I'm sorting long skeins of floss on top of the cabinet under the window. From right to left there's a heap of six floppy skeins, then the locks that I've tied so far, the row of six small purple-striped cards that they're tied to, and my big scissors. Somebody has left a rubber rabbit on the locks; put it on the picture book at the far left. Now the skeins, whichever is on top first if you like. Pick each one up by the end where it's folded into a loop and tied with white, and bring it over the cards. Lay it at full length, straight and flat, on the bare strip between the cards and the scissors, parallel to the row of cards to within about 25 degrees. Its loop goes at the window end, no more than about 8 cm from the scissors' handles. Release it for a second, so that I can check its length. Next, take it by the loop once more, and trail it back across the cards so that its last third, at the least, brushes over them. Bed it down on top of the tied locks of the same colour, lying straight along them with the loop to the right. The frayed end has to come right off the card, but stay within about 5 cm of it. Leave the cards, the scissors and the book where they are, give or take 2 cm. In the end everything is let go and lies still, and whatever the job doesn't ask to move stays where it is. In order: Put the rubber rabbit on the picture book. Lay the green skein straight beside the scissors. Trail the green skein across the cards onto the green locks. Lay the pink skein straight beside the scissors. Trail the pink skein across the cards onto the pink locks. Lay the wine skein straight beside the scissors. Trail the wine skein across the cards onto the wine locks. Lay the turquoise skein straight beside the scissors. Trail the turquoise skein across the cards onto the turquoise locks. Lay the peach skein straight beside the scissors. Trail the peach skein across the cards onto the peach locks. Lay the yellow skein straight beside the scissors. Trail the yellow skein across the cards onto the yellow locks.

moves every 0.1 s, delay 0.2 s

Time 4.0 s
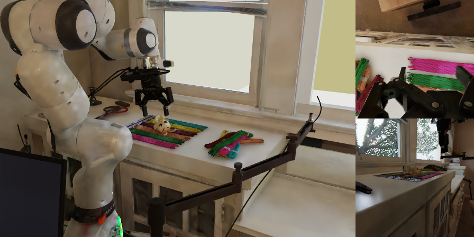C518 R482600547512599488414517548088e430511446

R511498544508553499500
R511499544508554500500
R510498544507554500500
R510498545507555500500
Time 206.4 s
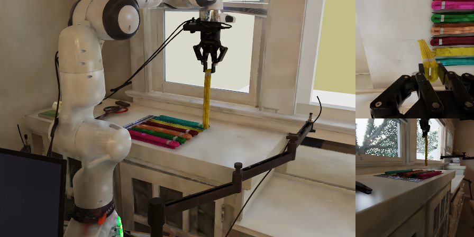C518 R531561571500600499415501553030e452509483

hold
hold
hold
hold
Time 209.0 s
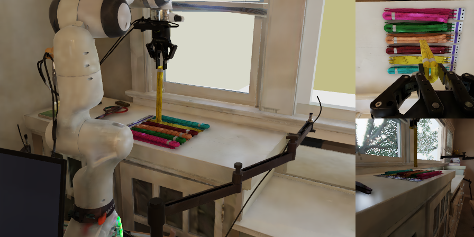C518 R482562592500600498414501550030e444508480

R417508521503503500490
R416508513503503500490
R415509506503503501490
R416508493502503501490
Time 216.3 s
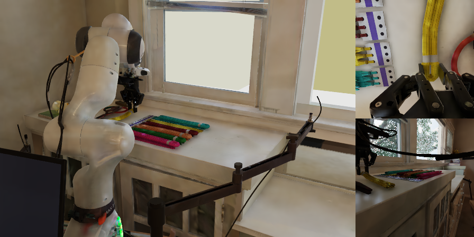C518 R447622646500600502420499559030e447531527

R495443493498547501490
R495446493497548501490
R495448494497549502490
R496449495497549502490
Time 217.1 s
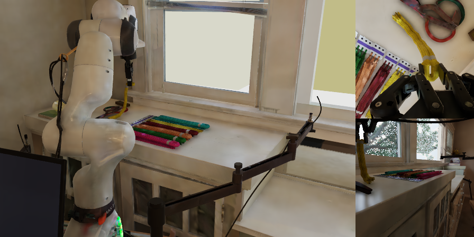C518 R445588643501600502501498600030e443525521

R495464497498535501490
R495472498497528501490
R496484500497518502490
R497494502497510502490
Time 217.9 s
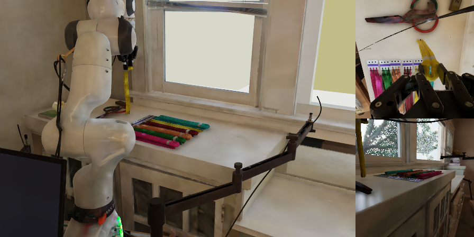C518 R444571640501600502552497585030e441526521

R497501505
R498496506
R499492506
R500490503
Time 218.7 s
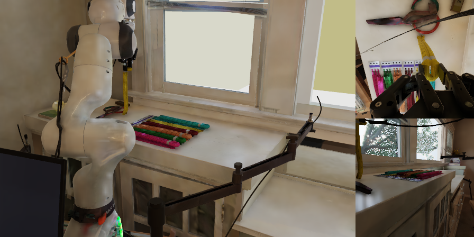C518 R443572641500600500553500585030e441529525

R500502498
R500502498
R500502498
R500502498
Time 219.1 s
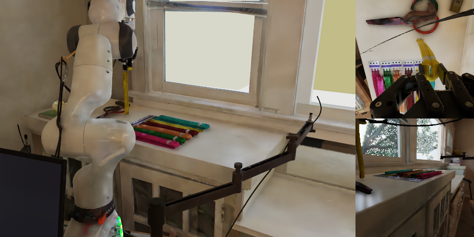C518 R444571642500600500553500585030e441529525

R500502499
hold
hold
hold
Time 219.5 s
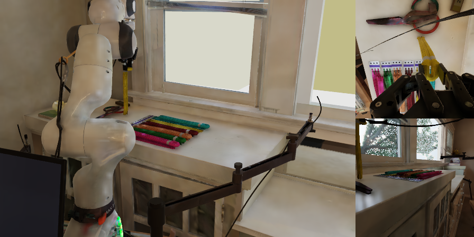C518 R444572641500600499553500585030e441529525

hold
hold
hold
hold
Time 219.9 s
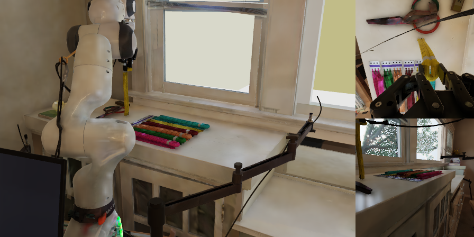C518 R444572641500600499553501585030e441529525

hold
hold
hold
hold
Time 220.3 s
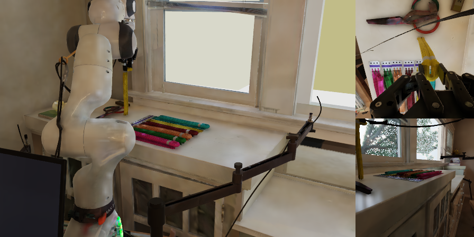C518 R444572641500600499553501585030e441529525

hold
R510503494
R520507488
R531514481
R538519476
R540522472
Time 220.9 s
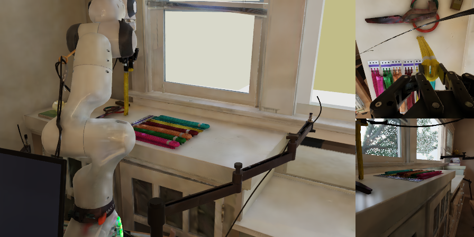C518 R446573640500600500554500584030e442527523

R536527472
R532531473
R528534474
R519526480501497501490
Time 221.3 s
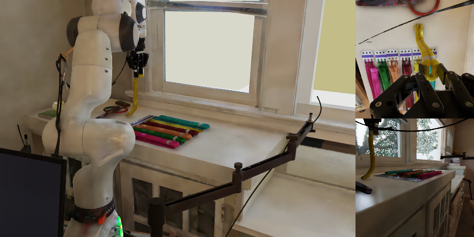C518 R458580634501600500555500584030e444522516

R519525481501497501490
R520526481
R524529480
R519522485
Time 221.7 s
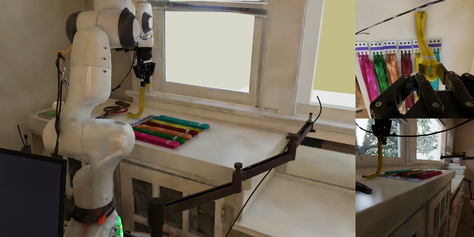C518 R465589629501600499554500584030e446518510

R521523485
R522524485
R525528484
R519521487
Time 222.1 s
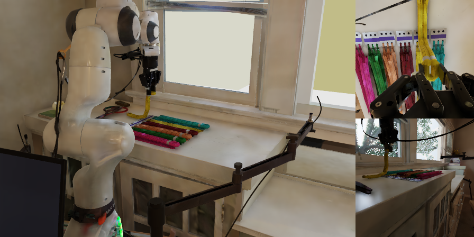C518 R473598623501600499554500584030e447516507

R521521487
R523522486
R527525485
R521519488
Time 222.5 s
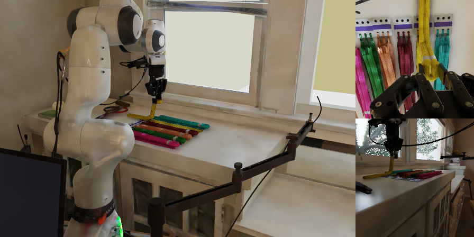C518 R479606619501600499554500584030e448515505

R524517487
R526515486
R531516483
R525511487
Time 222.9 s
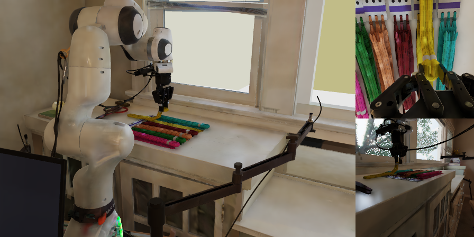C518 R487613614500600499554501584030e450515504

R527509486
R530508485
R535508482
R528505487
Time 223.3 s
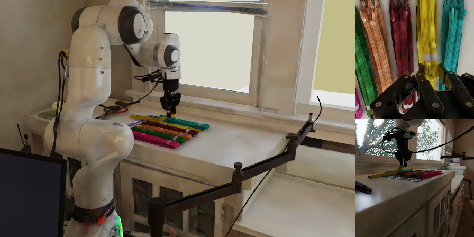C518 R496619607500600499554501584030e452515502

R530505486
R531504486
R535505483
R528503488
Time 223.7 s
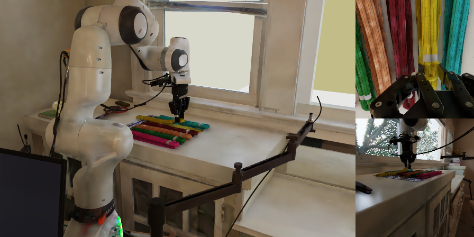C518 R505622602500600499555501584030e453515501

R526503489
R523503492
R522503493
R521502494
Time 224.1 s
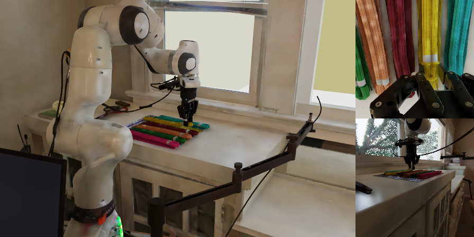C518 R514624596500600499555501584030e455515500

R517502497
R515501499
R513501501
R512501502
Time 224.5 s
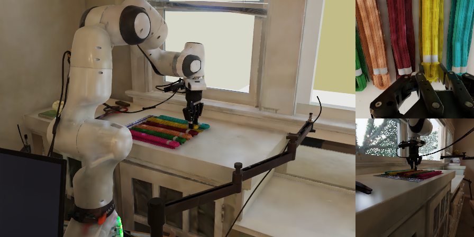C518 R519625592500600500555500584030e456515500

R512501502
R513502502
R513502502
R511502503
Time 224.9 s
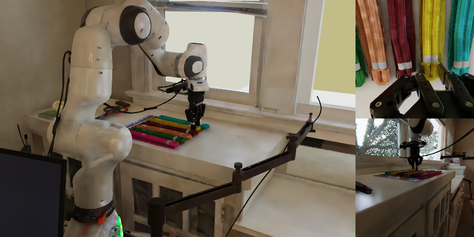C518 R521626591500600500554500584030e457515500

R509501505
R507501507
R506500508500497500514
R506500508500497500511
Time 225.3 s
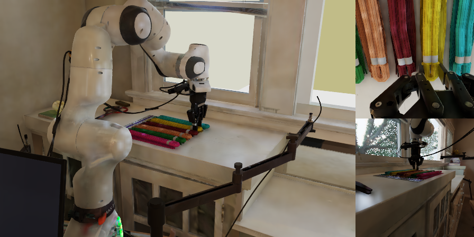C518 R523626589500600500555500584030e457515499

R506500508500497500511
R506500508500498500505
R506501507
R505501506
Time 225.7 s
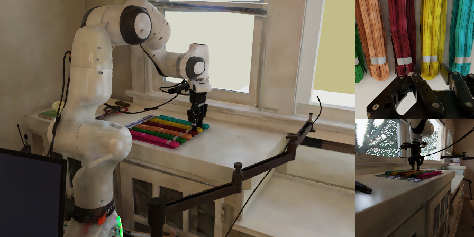C518 R523626590500600500553500585041e457515500

R503501504
hold
hold
R498499498
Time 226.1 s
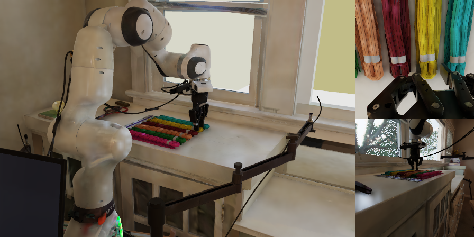C518 R525626591500600500552500585040e458516501

R497498497
R497498497
R497498497
R497498497
R497498498
R498498498
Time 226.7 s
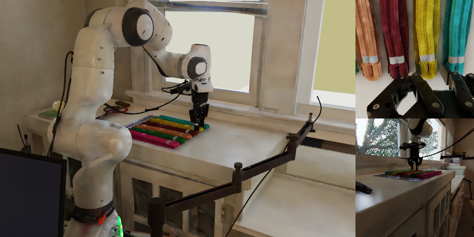C518 R525627592500600500552500585040e458516502

R498498498
R499498499
R499498499
R499498499
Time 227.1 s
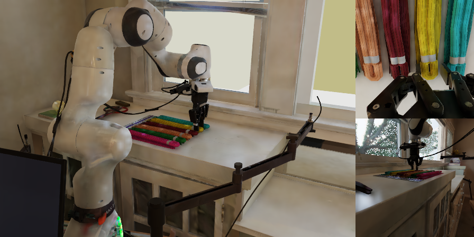C518 R524627591500600500552500585040e458516502

hold
hold
hold
hold
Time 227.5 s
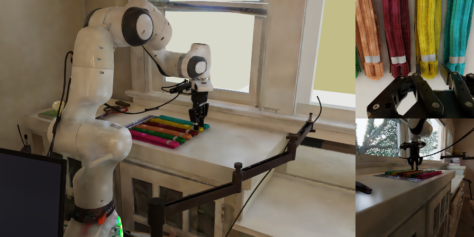C518 R524626591500600500552500585040e458516501

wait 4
R499490499
R500479499
R498459497
R498442496
R492436484
R486438472
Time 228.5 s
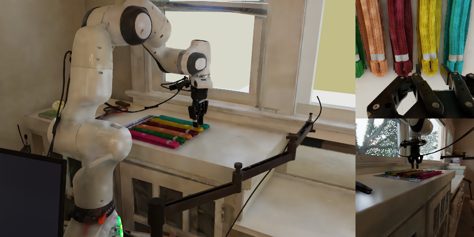C518 R523621591499600500552501585040e457514498

R481454462
R478471457
R476484455
R475491454
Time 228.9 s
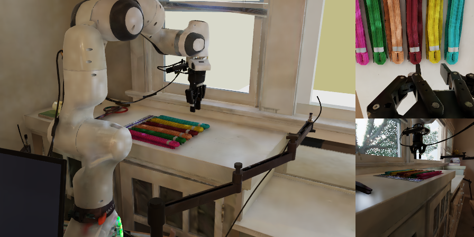C518 R519603584498600501552501585040e452510488

R475493454
R476493454
R476492454
R476491453
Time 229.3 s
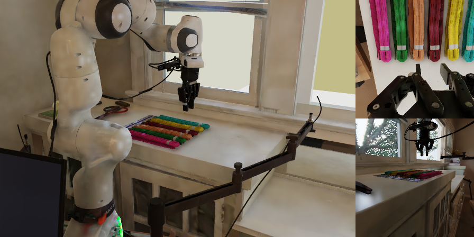C518 R511599572498600500552501585040e446507475

R476490454
R478491457501501497500
R481492462501501497500
R485493468501501497500
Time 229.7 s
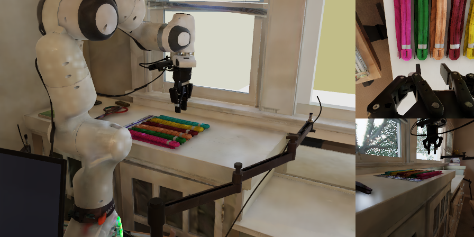C518 R504597560497600499552502585040e440507462

R488494474
R492495479
R497497486
R499497489
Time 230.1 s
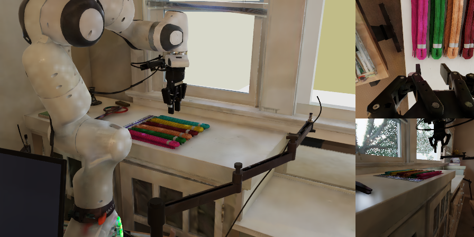C518 R498595551498600500552501585040e434509451

R500497490
R500497491
R500496491
R500496490
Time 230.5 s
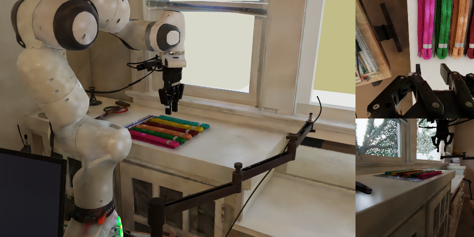C518 R496595547498600501552500585040e432511447

R500496490
R501496493
R503496495
R504497497
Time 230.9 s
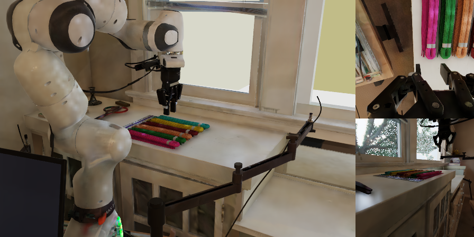C518 R494594545498600501552501585040e430511445

R505498498
R505498499
R506498499
R505498500
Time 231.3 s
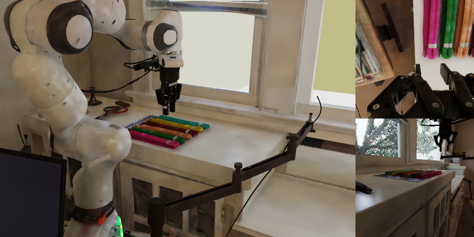C518 R494594544498600501552500585040e430512443

R504498501
R502498502
R502498502
R501499502
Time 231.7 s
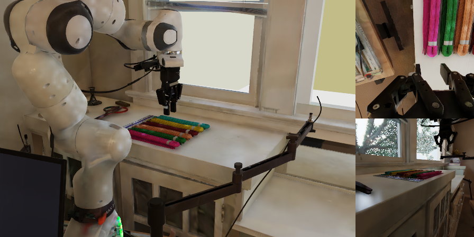C518 R495594544500600500553500585040e430512443

R501499502
R501499502
R501499502
R501499502
R501500502
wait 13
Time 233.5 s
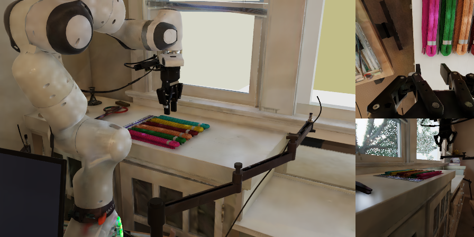C518 R495594544500600500553500585040e430512443

hold
hold
hold
hold
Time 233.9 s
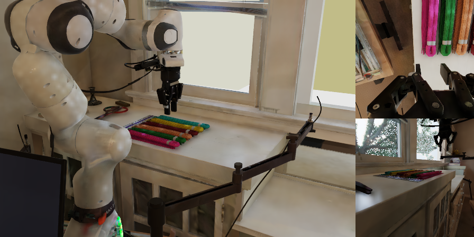C518 R495594544500600500553500585040e430512443

hold
hold
hold
hold
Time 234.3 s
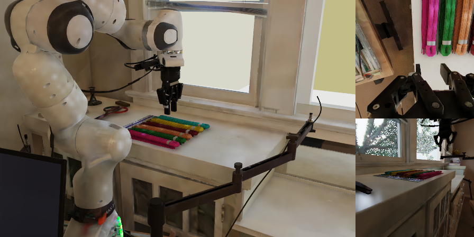C518 R495594544500600500553500585040e430512443

done
